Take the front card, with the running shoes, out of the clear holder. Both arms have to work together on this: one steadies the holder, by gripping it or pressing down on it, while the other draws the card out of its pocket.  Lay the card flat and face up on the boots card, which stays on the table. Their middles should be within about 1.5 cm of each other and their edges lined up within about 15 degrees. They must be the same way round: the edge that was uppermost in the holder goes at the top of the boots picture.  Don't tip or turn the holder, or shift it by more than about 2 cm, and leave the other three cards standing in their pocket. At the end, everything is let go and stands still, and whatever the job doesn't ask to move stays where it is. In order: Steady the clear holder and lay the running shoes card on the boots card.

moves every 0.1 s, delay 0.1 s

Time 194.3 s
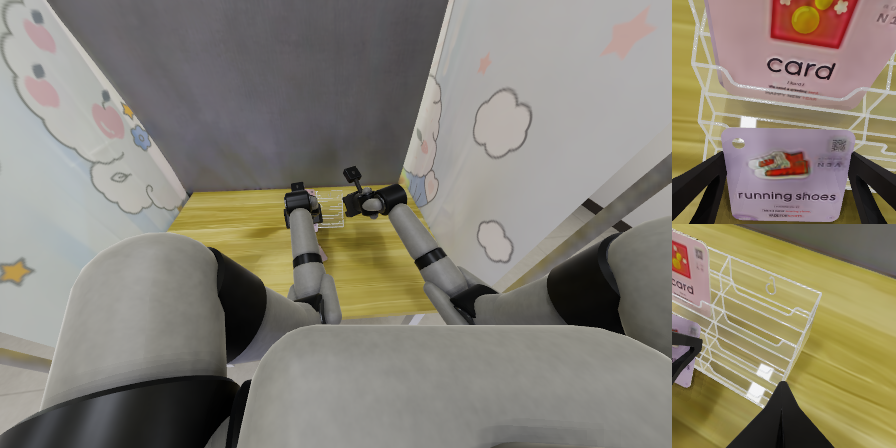C546 R510625394461563567586501550000e564597287 L473643393496580560598492517078e489600285

L500497498
L500494497
L500489495
L500488492
L499490491
L499491491
L499495493
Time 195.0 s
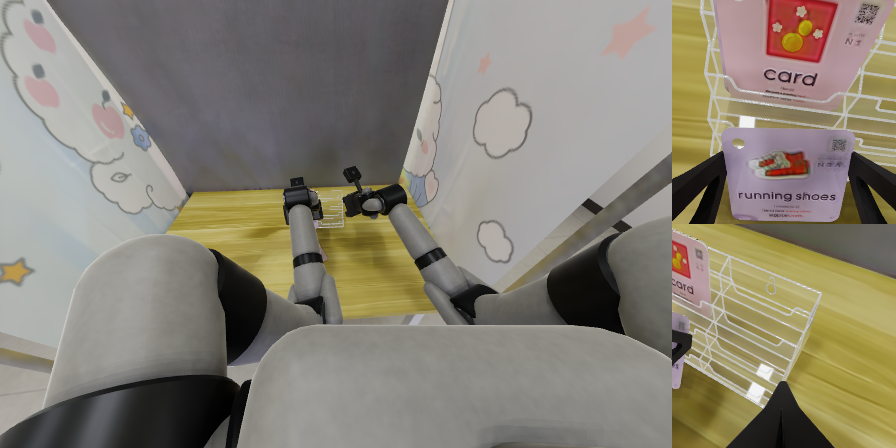C546 R510625394461563567586501550000e564597287 L474636391497579562598491517078e490601284

L500499495
L500502496
L499502496
L499501497
L499501497
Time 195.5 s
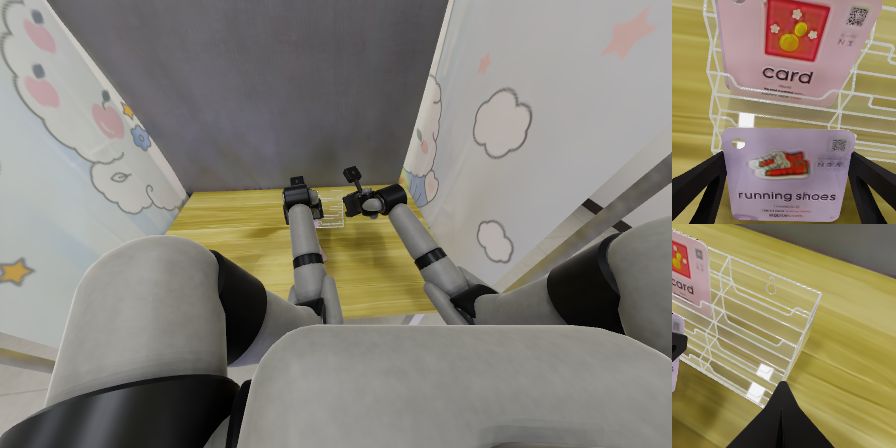C546 R510625394461563567586501550000e564597287 L474636390497579561598491517078e490601284

L499501498
hold
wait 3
R507495498500503500500 L503499486495497500500
R514490496500506500500 L506499473490495499500
R518487496501508501500 L507500469488494499500
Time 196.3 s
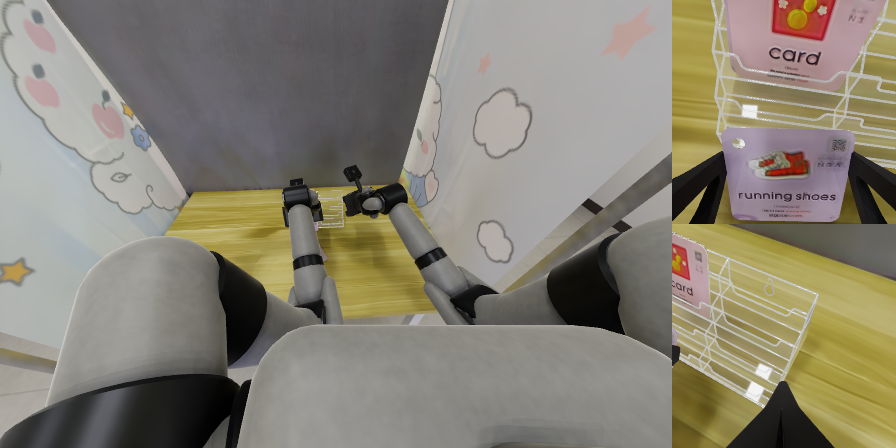C546 R512621394463563569588500547000e564598287 L474637384495584554598493520078e492601283

R519492495500508501500 L509498472488493498500
R518493494499508500500 L509499472488493498500
R518491494500508500500 L509500473489494498500
R510493497500505501500 L506501484493496499500
R509494496500504501500e490493489 L505500485493496499500
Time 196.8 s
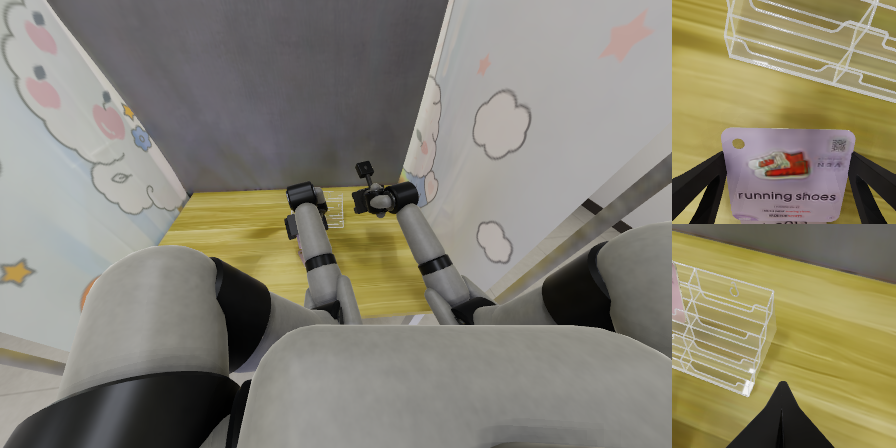C546 R520620391472563572593500536000e562601282 L477640371492593537595496531078e500600281

R512491497500505500500e489493488 L505500485493496499500
R510492496499505501500 L505501483492496499500
R505493498 L503500489495497499500e513482500
R506494499501503500500 L503499492496498499500e512484501
R508495499501503500500 L506500493496498498500
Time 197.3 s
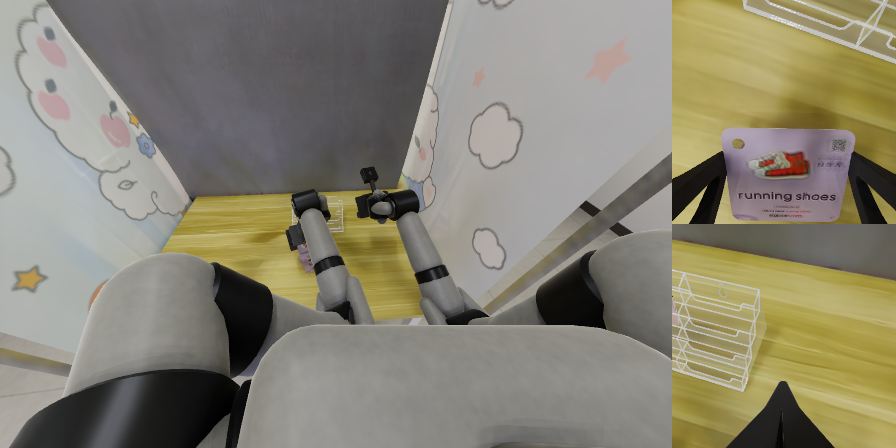C546 R523622390476562574595500531000e559604279 L477646364489596527593500537078e505598281

R508496499500503500500 L508500493496498498500
R508496499500503500500e491500495 L508500494497499498500e512487503
R507497499500503500500e489500494 L508500494497499498500e509489502
R504498498500502501500 L506502493496499498500
R504499498500502500500 L506501495497499498500
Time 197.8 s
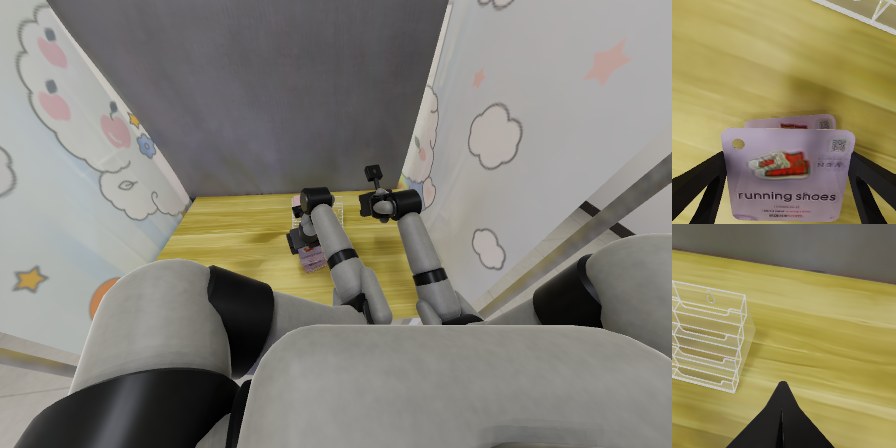C546 R527621390480562576597500526000e557605277 L478647360489597520592502540078e511594282

R504498499 L504499498
R502498500 L502499499
R502499500 L502499500
R502499500 L502499500
R503499500
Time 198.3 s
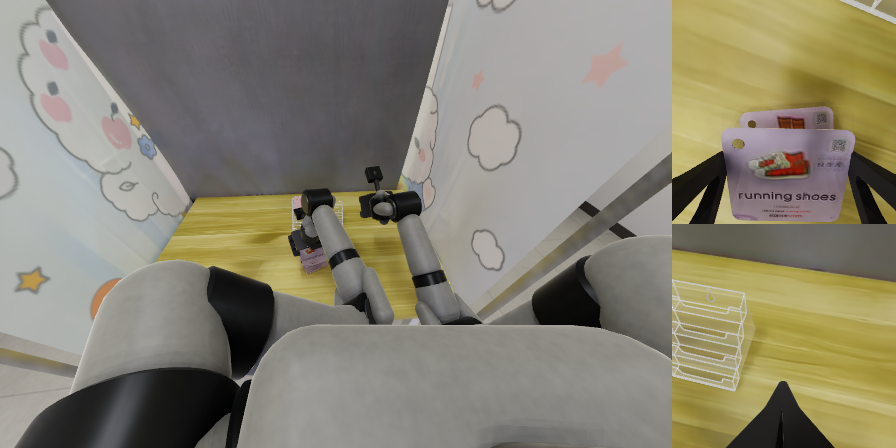C546 R527621389480562576597500526000e557606277 L479648360489597519592502540078e512594282

R502499500
hold
hold
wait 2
L500506500
L500512501499499500500
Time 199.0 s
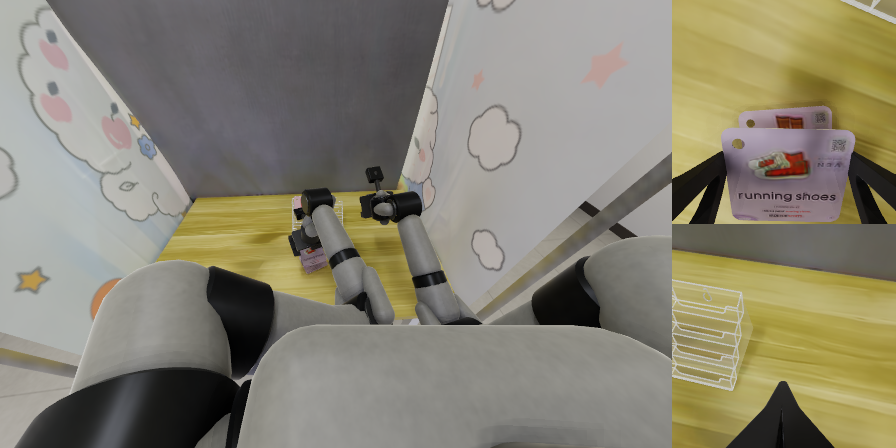C546 R527621389481562576597500525000e557606277 L480649359490598519591501541078e512593282

L500511502
L500506503
L500505504501500500500
L500505504
L499504503
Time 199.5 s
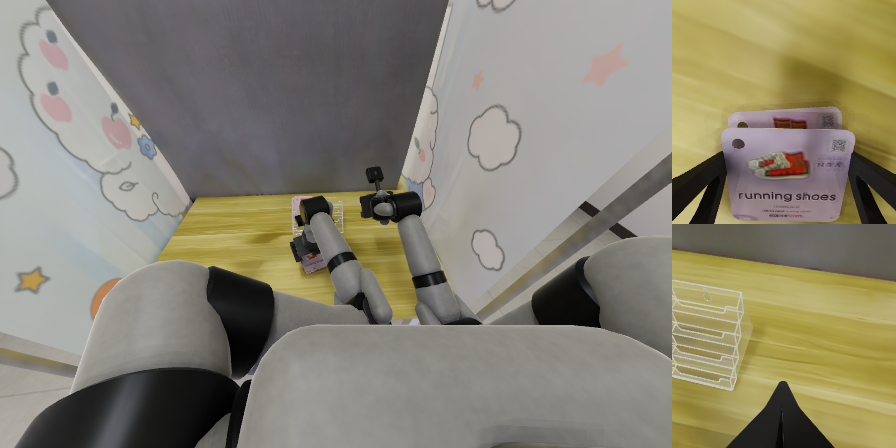C546 R527621389481562576597500525000e557606276 L480656358491598516591502542078e511594282

L499501506501500501500
L499502505
L499502505
L499500505
L499498504
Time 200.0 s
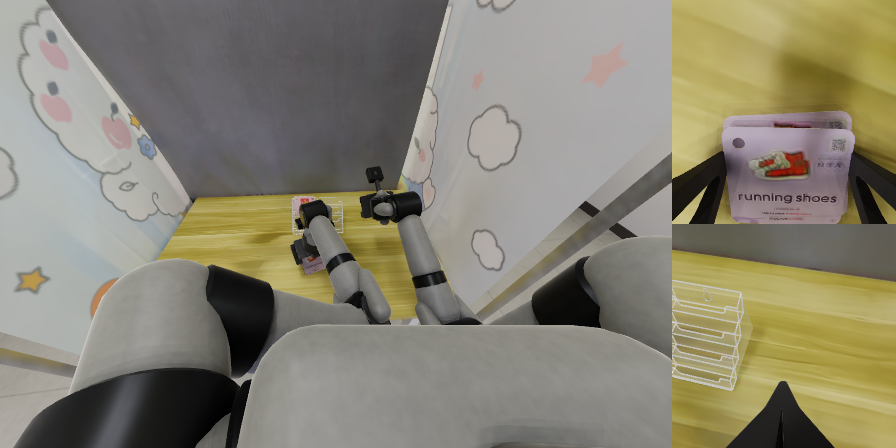C546 R527621389481562576597500525000e557606276 L480658359490598516591502542078e511594282

L499499503
L499499503
L499498503
L499498503
L500499502
L500498502
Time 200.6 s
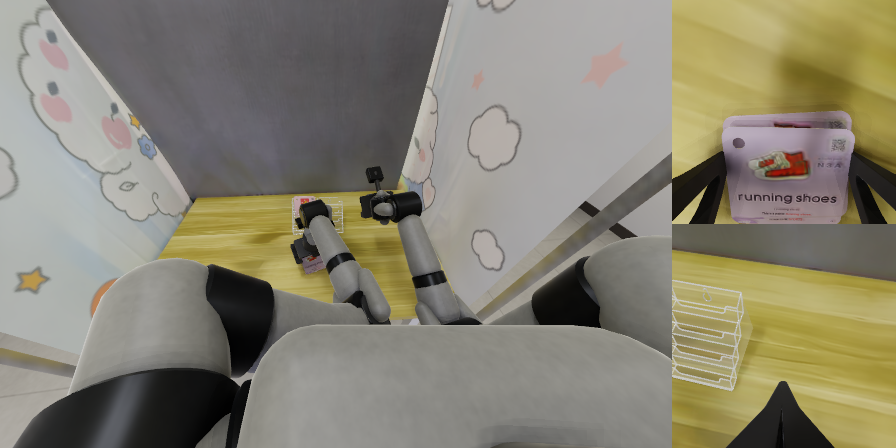C546 R527621389481562576597500525000e557606276 L480658359490598516591502542078e511594283

hold
hold
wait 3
L500499500500499500514
L500499500500499500510
L499499499500500500506
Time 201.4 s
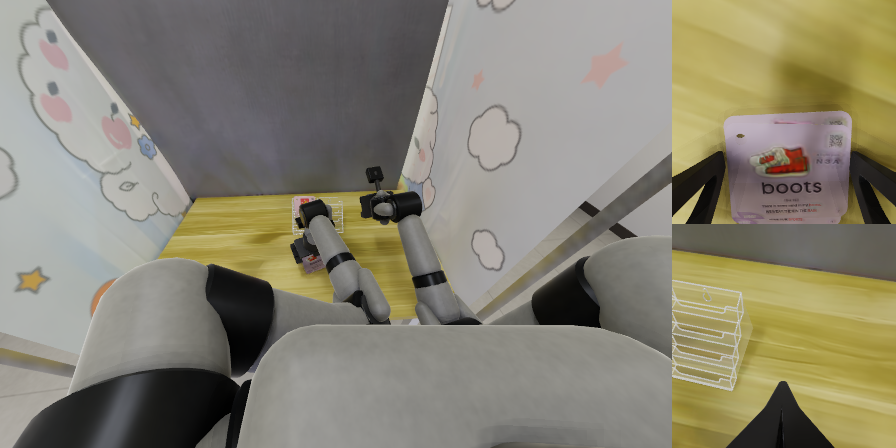C546 R527621389481562576597500525000e557606276 L480658359490598517591502542087e511593283

hold
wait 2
L500494500
L500490500
L500479501503500501500
L499471502506501503500
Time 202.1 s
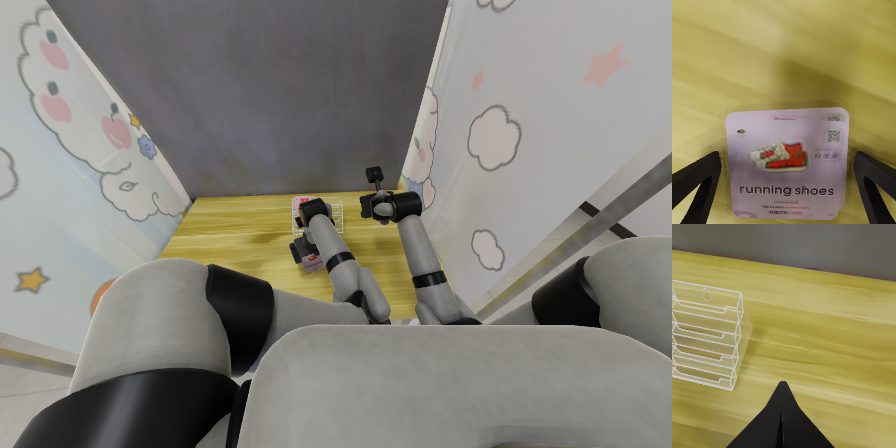C546 R527621389481562576597500525000e557606277 L481653361490598519591501542087e511594282

L498469500507501504500
L496475494506501504500
L497487493503501502500
L498498494
L499504495
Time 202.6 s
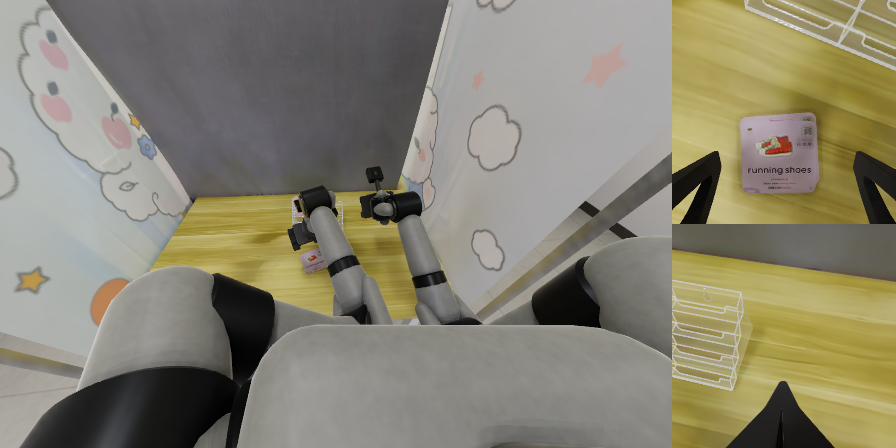C546 R527621389481562576597500525000e557606277 L480641362487594531591500540087e511596278

L500503496
L500502496
L500502496
hold
hold
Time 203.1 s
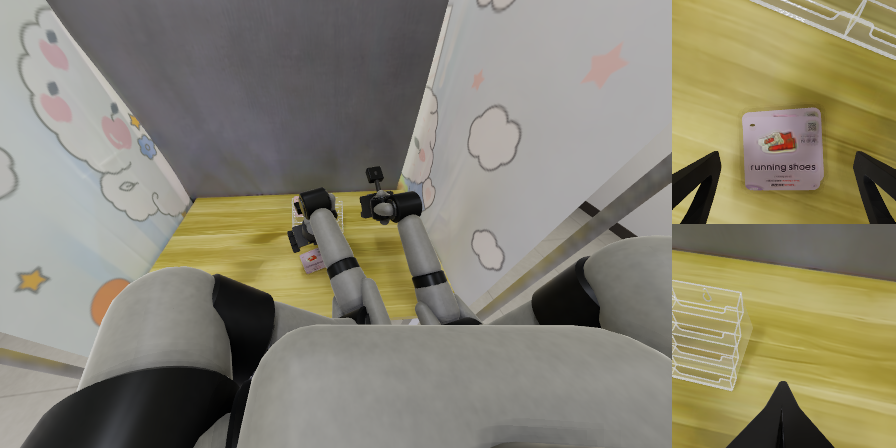C546 R527621389481562576597500525000e557606277 L480642361487595529592500540087e511597277

hold
hold
hold
hold
hold
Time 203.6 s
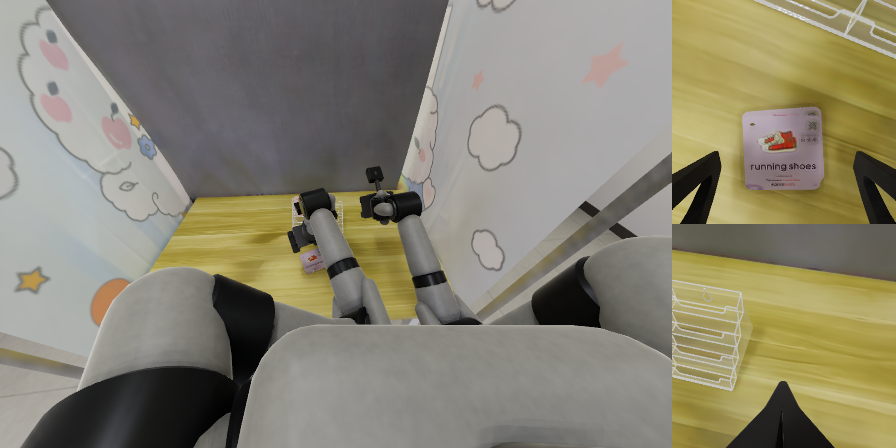C546 R527621389481562576597500525000e557606277 L480642361487595529592500540087e511597277

hold
hold
hold
hold
hold
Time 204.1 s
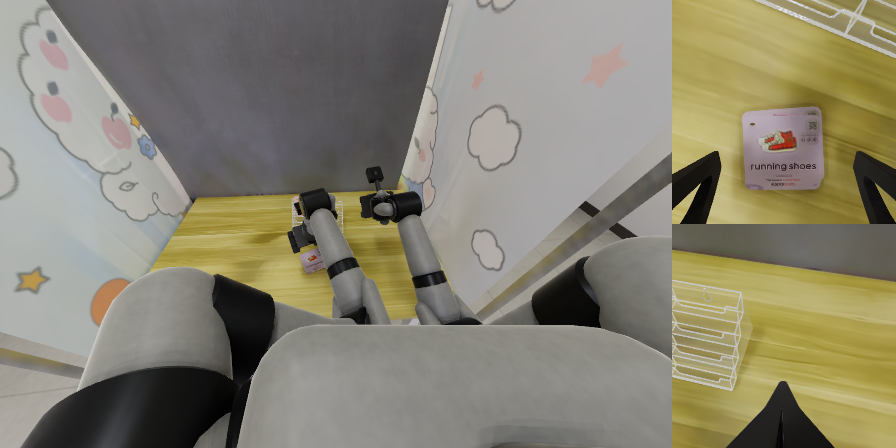C546 R527621389481562576597500525000e557606277 L480642361487595529592500540087e511597277

hold
hold
hold
hold
hold
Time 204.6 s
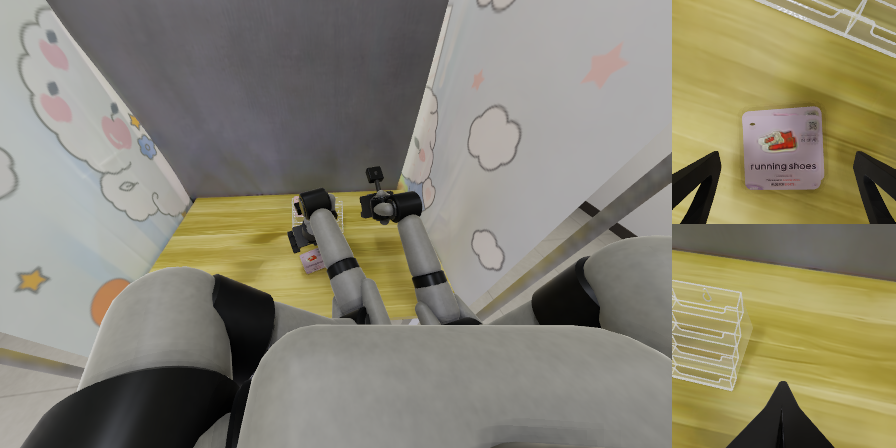C546 R527621389481562576597500525000e557606277 L480642361487595529592500540087e511597277

done
